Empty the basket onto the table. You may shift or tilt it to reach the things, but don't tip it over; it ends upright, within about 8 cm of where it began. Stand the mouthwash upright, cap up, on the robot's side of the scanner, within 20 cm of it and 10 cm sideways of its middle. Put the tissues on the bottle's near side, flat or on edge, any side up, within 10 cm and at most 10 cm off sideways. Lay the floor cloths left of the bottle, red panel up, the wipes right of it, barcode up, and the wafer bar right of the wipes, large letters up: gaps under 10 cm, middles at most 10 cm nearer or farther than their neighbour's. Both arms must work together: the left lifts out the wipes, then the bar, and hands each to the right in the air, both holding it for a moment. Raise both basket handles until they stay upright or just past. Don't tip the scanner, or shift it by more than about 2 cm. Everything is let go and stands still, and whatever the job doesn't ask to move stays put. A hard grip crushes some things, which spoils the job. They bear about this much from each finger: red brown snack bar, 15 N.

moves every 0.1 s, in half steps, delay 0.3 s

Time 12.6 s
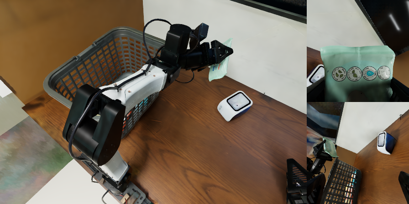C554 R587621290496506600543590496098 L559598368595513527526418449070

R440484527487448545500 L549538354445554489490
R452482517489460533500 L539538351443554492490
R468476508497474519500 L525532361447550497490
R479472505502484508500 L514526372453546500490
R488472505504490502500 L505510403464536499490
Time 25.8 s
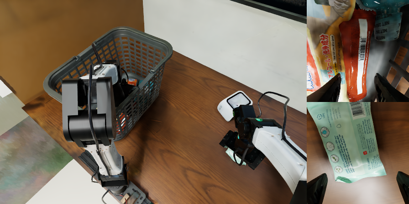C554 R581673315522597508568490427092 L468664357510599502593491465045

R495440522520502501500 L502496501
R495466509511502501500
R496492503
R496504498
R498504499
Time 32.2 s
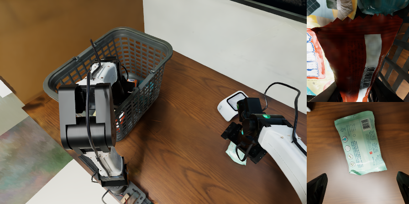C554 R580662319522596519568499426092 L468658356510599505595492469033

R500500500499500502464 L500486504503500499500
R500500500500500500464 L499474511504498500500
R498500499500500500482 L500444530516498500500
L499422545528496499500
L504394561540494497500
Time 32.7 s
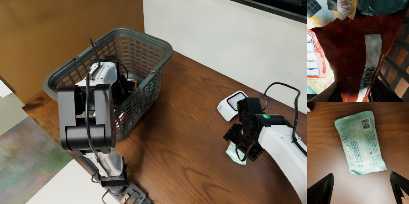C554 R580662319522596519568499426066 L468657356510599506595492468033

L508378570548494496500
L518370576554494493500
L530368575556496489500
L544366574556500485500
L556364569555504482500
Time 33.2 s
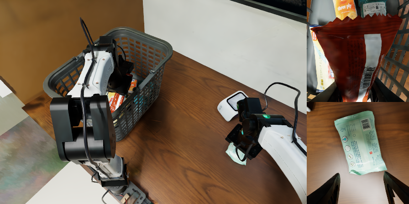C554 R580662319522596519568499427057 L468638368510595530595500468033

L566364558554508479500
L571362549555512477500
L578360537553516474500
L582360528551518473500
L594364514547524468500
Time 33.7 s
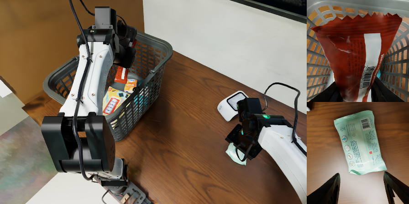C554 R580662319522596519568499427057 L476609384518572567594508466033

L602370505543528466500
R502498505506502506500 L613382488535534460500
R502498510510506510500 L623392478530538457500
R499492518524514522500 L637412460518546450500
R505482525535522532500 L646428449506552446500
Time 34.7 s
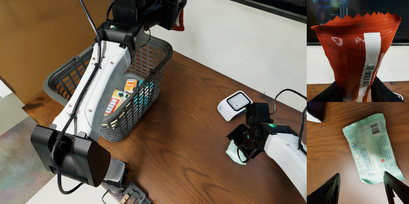C554 R581664324510593536559524423057 L520558381571504570570495429033

R494406499559510568500 L634568399435578474500
R490394481560500566500 L623584394429580485500
R488386467561492564500 L616592390424580493500
R481382442559482559500 L604602383421582503500
R473380424557474555500 L594610380419582511500
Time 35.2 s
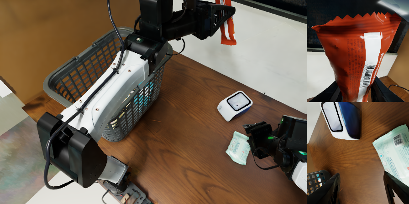C554 R585651329489567573531572438057 L547556359595489528523467408033

R459388399551464548500 L581628382417580524500
R450398382548458542500 L572642387416578534500
R443422378538456532500 L559658402415572545500
R441444382526456523500 L552670416414566554500
R447468408512462516500 L540686438417556562500
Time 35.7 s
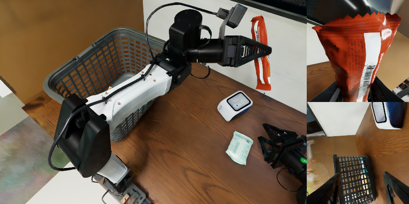C554 R585629317469522592508597479057 L565569334597488479476436427033

R458478430506470510500 L532694453419550566500
R473484458503480506500 L518682467427540563500
R486486475503488504500 L510668473434532560500
R494490486502492501500 L501630478448524550500
R498490490 L499602481460518540500
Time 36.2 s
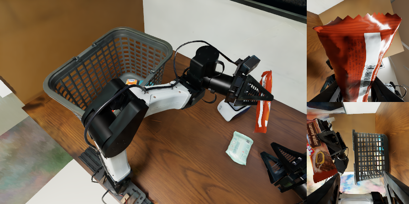C554 R577620300449502586500600497057 L574597321585496447478406472033

R499490493 L498568483472512526500
R501490494 L500552487481506519500
R503490495 L501544489484504517500
R502492496 L503542490485502515500
R501494498 L503542490488502514500
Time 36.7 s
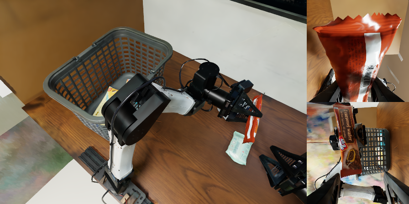C554 R575620298446501584498600497057 L574613319578499437495400495033

R500496500 L502542492488502514500
L503536495490500510500
L502522496494500506500
L501508498
hold
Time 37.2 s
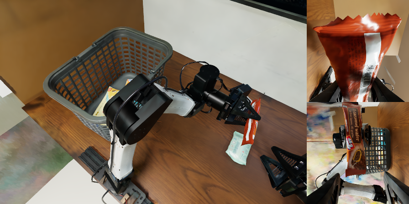C554 R575619297445501584499600498057 L574617318577500436501400500033

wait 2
R497498510
R494496520
R484496542
R477496560
R475498577502504501500
R477502581502508501500
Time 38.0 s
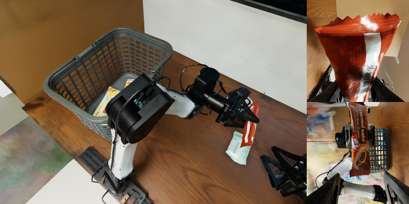C554 R575619297445501584499600498057 L574619318577501436503400503033

R480502575499508502500
R482504567497508501500
R488502552499508502500
R489506542497506501500
R495508531
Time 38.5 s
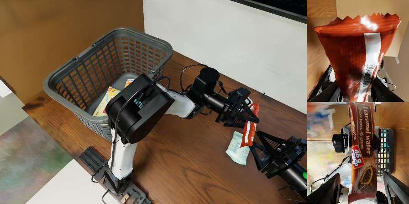C554 R569618309444500583500600500057 L574619318577501436503400503033

R497506523
R499508520
R497508519
R497508519
R497508519
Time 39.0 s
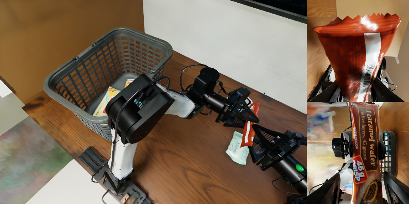C554 R567618313446500584499600500057 L574619318577501436503400503033

R498508512
R499506506
R498502504
hold
hold
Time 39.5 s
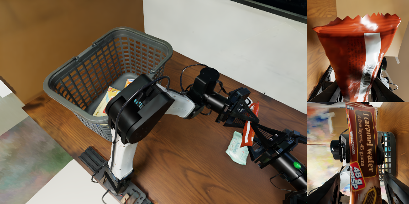C554 R567618315446500584499600499057 L574619318577501436503400502033

hold
R500502500500500500477
R500502500500500500477
R500500500500500500489
R499496497
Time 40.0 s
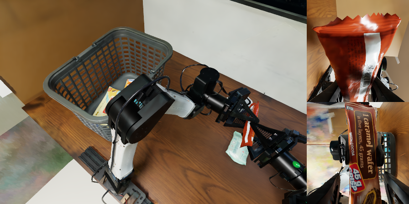C554 R567619315446501584499600499051 L574619318577501436503400502033

R499496497
R499496497
R499496497
R499496497
R499496497
R499496497
R499496497
R499496497
R499496497
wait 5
L500500500500500500540
L500500500500500500540
L500500500500500500528
R501508503 L500500500500500500508
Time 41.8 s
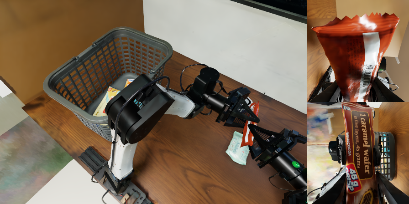C554 R567619315446501584499600498036 L574619318577501436503400502043

R501510503
R501510503
R501508503
R501508503
R501508503 L492500507
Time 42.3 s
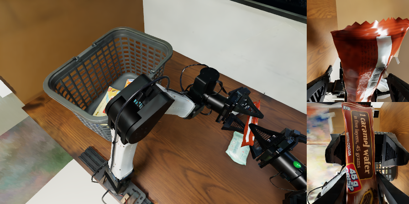C554 R567618315446500584500600499036 L574619318577501436503400502080

R501508503 L483500514
R508510498498502499500 L468492535502496496500
R514512494 L455484555506492494500
R537526499493514492500 L449462577510480490500
R557542503489524483500 L451440583517474484500
R585562516481540467500 L461406586529464475500
R601568527481548451500 L473382588539456469500
R603568533477548433500 L478368600551446464500
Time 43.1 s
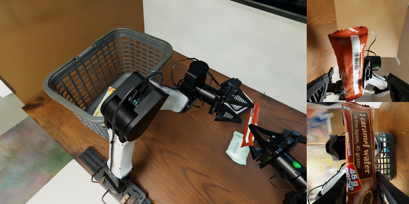C554 R568620315448504585500600496036 L568615327581500441498400498080

R609562538475544421500 L478366613558436463500
R604572526467534414500 L464386630558426472500
R595580513457526411500 L453404643559420479500
R582576494451512410500 L432426652559418488500
R578566485448504411500 L419438654558418497500
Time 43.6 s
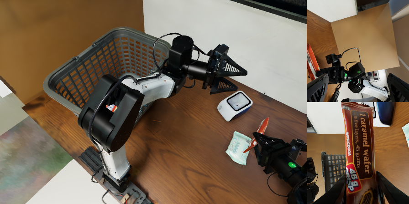C554 R583640318477538589522592467036 L561595343594497465488404476080

R576558473444494413500 L405456651554418509500
R572556464439488415500 L396466644553420515500
R564558462441482423500 L383476633551424523500
R560560464444480431500 L374486625546426529500
R550564470454482446500 L366498614539432537500
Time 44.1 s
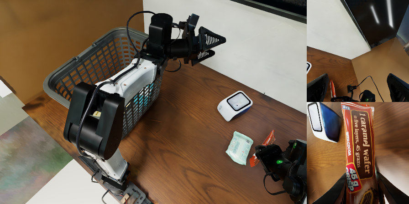C554 R595660312508575566557551436036 L547587370599502512507412452080

R540564476464486458500 L361508607536434542500
R529554488478492473500 L359520594530440546500
R517548493488496484500 L358532583524446552500
R510536490491498491500 L359548568515454553500
R503532486493498496500 L364560559508460557500
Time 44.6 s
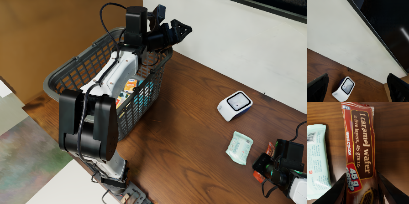C554 R603674305529586542575507434036 L522592392582517554547425453080

R500520487494500499500 L378584546499470556500
R499516488 L386602539492478557500
R499514488 L407628525481488556500
R499514488 L420644514475496555500
R499514488 L441652496471508550500
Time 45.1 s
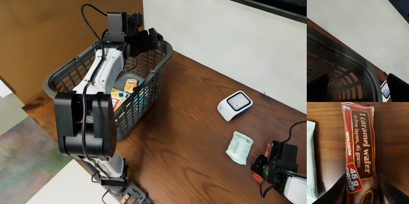C554 R604678305533585541576502436036 L497607399557541571577444470080

R499514488 L451660481466514546500
R500512491 L465654468465520540500
R499510493 L473646461465522536500
R500506496 L479614468474518527500
R500502496 L482588474480516521500
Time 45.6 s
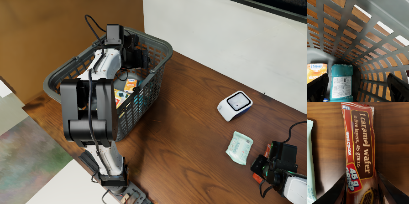C554 R604679305533585540576501435036 L487633397543569558590462478080

L486560483486510513500
L487544491491506509500
L489536494494504508500
L489534494492502507500
L489534494493502505500
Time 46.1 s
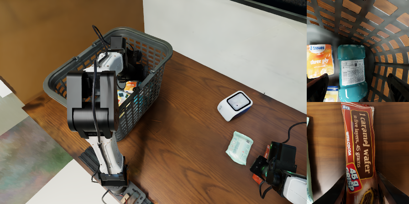C554 R604680304533586539576500435036 L485647392539581544592470474080

L489532494493502505500
L491528495494500503500
L492516498
L494508499
L496502500
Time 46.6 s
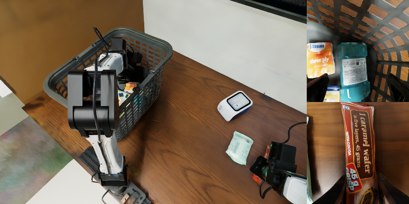C554 R604680304533586539576500435036 L485650391538583542592472473080

hold
hold
hold
hold
R500500500500500500520 L505510498
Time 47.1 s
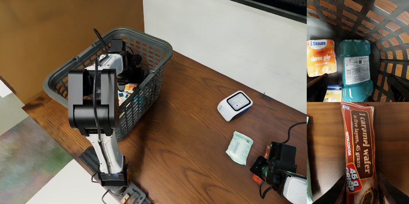C554 R604680304533586539576500435036 L484651391537583541592472474080

R500500500500500500520 L509522496
R496490498501498498511 L517546489
R493484496 L526564482498502499500
R493458480 L527572478
R492434468 L527570478
R505402457508498498500 L521556486
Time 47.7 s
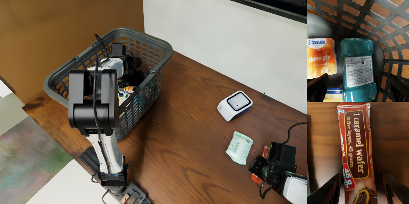C554 R604680303533586538576499435055 L484656390537583543592473473080

R518378453513500498500 L514544494
R529376443513500498500 L511538492494498499500
R532380440513498498500 L508534489491496500500
R524406456510496498500 L507526488491496500500
R516426475510494498500 L505522487491496500500
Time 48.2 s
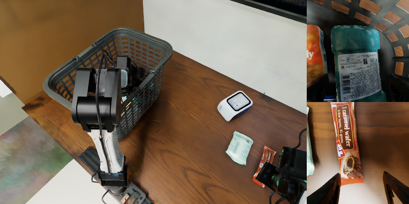C554 R603667291533588534576497435056 L487667389537582543592474471080

R510450498512494499500 L505520487491496500500
R509458514513496498500 L504518488491496500500
R507464520513498498500 L504518488491496500500
R507466520513498498500 L504518488491496500500
R507466520513498498500 L504518488494496499500
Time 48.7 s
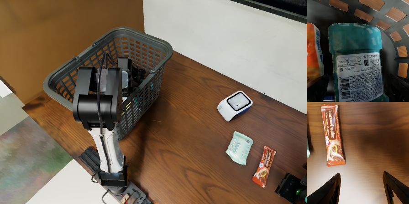C554 R607656280532588534576497435056 L487669389538582543592474470080

R508466518513500498500 L504516488494496499500
R510468519511500497500 L505514487494498499500
R509474514508500498500 L504512488494500499500
R505486507 L504510488
R503494504 L504510488
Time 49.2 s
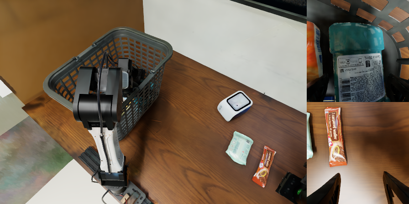C554 R607654281532587536577498436056 L487670389537582544592474472080

L504510488
L504510488
L503510490
L503510490
L504510488
